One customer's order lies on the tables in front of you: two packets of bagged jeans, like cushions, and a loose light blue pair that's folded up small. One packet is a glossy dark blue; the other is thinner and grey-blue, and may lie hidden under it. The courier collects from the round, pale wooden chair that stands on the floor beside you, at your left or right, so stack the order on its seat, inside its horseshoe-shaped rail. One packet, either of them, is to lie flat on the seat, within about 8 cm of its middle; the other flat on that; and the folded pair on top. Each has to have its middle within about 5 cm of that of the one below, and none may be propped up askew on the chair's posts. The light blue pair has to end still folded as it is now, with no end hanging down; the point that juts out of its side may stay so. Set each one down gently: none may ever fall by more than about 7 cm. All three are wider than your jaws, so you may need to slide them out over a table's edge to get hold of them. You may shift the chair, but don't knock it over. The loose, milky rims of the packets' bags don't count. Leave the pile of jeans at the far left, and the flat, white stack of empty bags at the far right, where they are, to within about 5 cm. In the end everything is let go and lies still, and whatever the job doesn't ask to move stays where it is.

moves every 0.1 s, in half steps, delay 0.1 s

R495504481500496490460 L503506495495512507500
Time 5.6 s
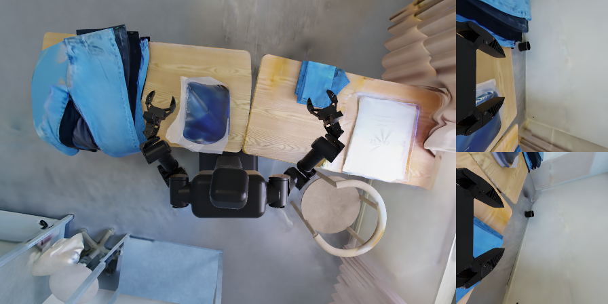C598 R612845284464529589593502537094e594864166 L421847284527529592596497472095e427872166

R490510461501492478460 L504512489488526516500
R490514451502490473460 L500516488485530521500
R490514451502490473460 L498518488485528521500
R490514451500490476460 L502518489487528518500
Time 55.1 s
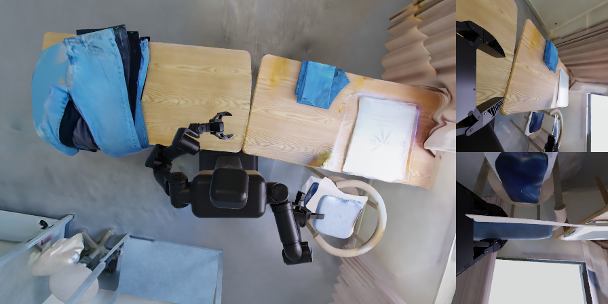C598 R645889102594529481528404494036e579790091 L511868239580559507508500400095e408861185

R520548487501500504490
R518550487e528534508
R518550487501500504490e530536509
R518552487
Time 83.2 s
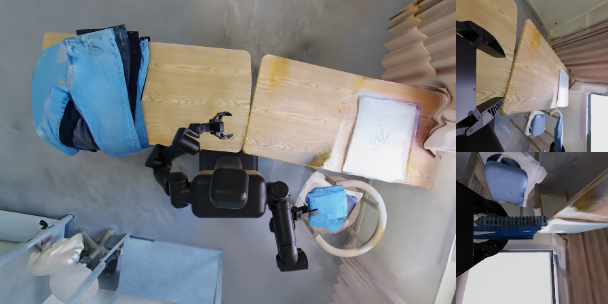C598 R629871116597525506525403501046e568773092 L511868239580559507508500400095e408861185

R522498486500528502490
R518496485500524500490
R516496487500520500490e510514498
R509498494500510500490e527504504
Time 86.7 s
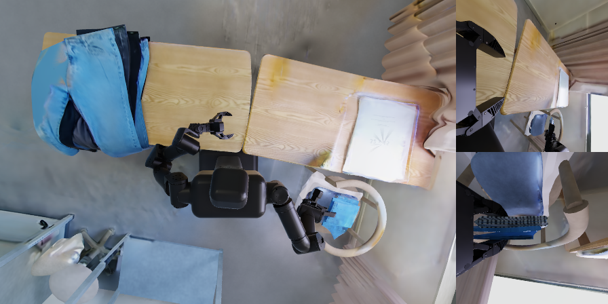C598 R668909098587540470538408487046e594804097 L511868239580559507508500400095e408861185

R519554493
R517554491
R517554493
R519554491
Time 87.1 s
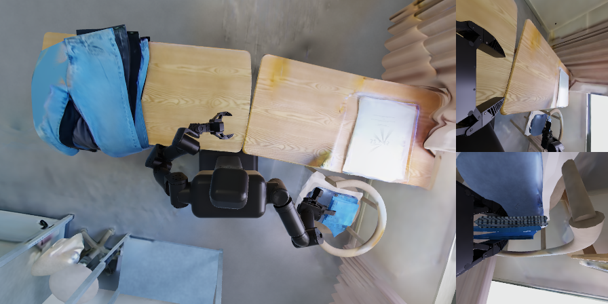C598 R672919097587540470538408487046e595815100 L511868239580559507508500400095e408861185

R517550493501500504540
R513542494501500508540
R508526497503500506540
R504524497503500508526
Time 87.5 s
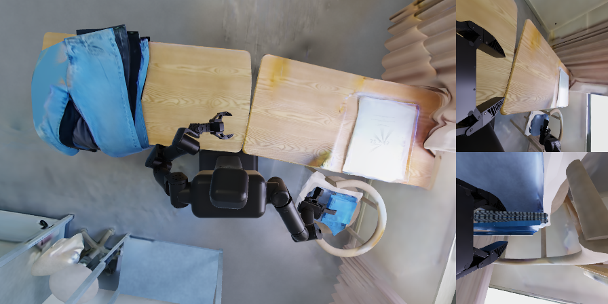C598 R676928095586542470540409486075e597822103 L511868239580559507508500400095e408861185

R504528497504500512512
R506526499504500512505
R502516500503500508500
R502514498501500506500
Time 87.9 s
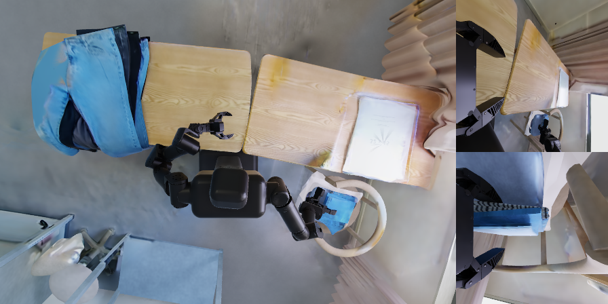C598 R677932095583548471545412485094e598823104 L511868239580559507508500400095e408861185

R502516498501500506500
R502516498503500506500
R502516498503500508500
R502516498501500508500
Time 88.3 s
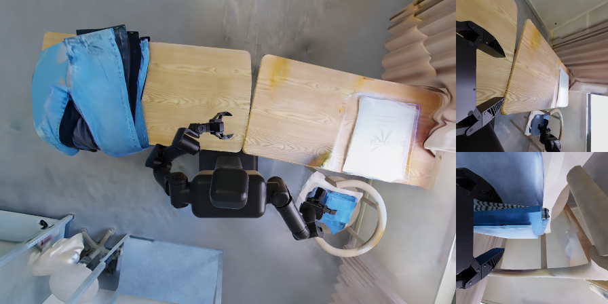C598 R677934095582551472548414483095e598824105 L511868239580559507508500400095e408861185

R502514500
R500510500
R498506500
R498504500
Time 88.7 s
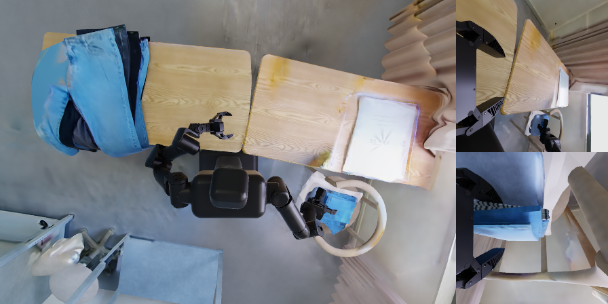C598 R678936095580553472550415483095e599824105 L511868239580559507508500400095e408861185

R498504500
R498504500
R498504500
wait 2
R477502508
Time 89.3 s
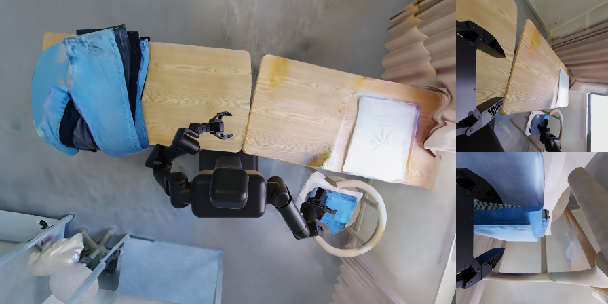C598 R678937095580553473551415483095e599824105 L511868239580559507508500400095e408861185

R454502515
R442504517
R444502517
R448482516
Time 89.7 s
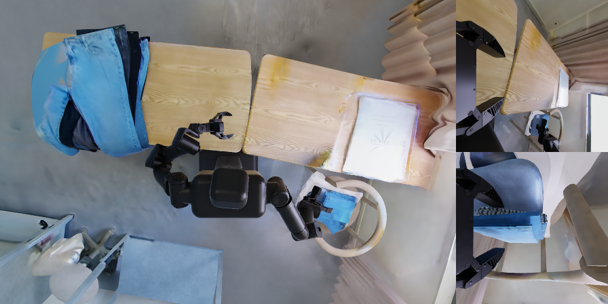C598 R670937098580553473550415483094e597822103 L511868239580559507508500400095e408861185

R452464516
R465428512
R471402511
R473388508
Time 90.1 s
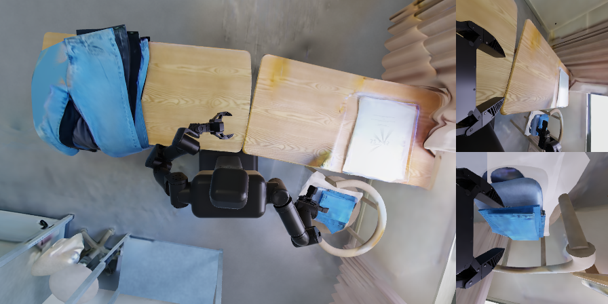C598 R661926100580554472551416483094e595813099 L511868239580559507508500400095e408861185

R469390509500500498500
R467392509499500496500
R467392509499500496500
R467392509499500496500
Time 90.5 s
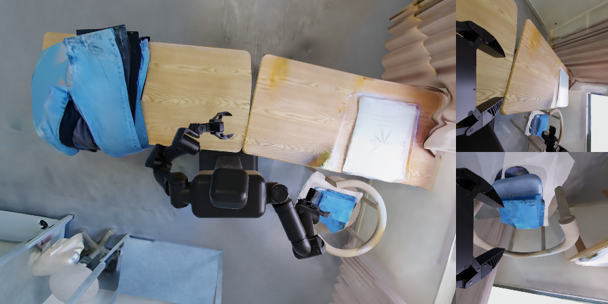C598 R655904102581552472549415483094e592792096 L511868239580559507508500400095e408861185

R467392509499498494500
R481436505
R494480503
R501498504
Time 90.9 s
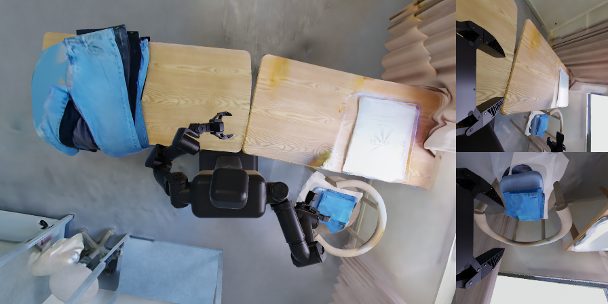C598 R649888102582549472547413484094e587777096 L511868239580559507508500400095e408861185

hold
hold
hold
hold
hold
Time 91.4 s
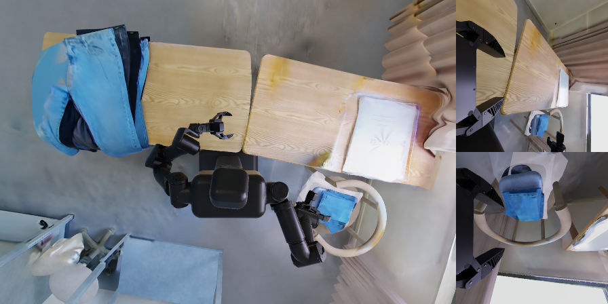C598 R649888103582549472547413484094e587777096 L511868239580559507508500400095e408861185

hold
hold
hold
hold
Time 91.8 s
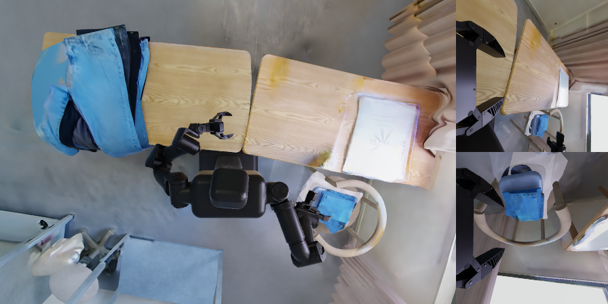C598 R649888103582549472547413484094e586777096 L511868239580559507508500400095e408861185

hold
hold
hold
hold
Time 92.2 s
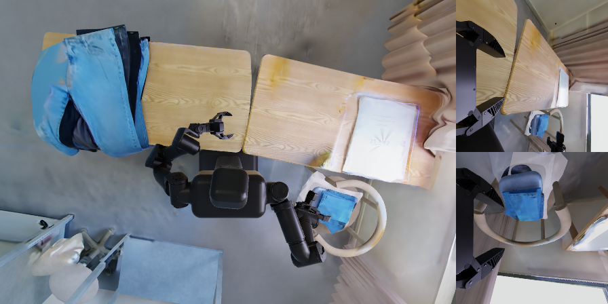C598 R649888103582549472547413484094e586777096 L511868239580559507508500400095e408861185

hold
hold
hold
hold
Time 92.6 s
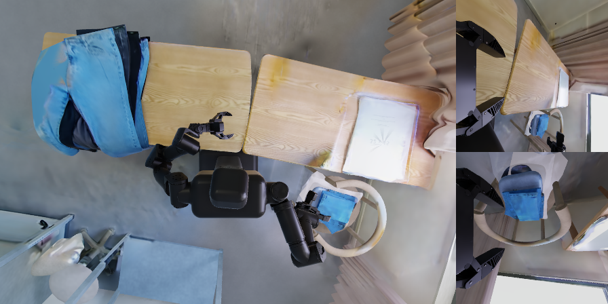C598 R649888103582549472547413484094e586777096 L511868239580559507508500400095e408861185

done
